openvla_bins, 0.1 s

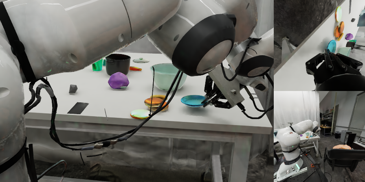R 229 40 1130, -46 53 72, -51 -82 27, 6. Camera 442, 0 -95 -33

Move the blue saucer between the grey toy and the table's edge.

128 128 128 128 128 128 0
